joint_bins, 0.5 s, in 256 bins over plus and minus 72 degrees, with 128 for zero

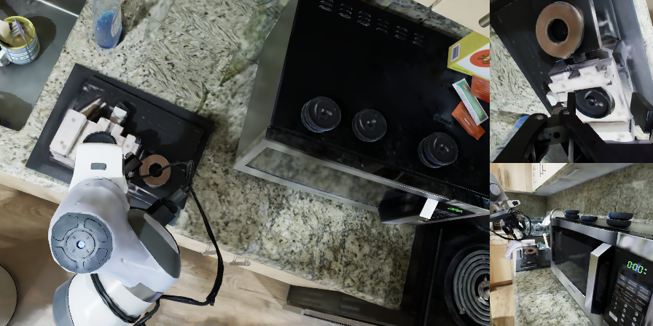R joints 20 10 4 -118 -26 148 2, 619 242 156, 42 -6 -91, -61 72 -33, 58. Camera 452 208 1006, 21 -25 -95, -5 -97 24

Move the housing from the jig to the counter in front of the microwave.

114 146 139 148 157 124 114 166
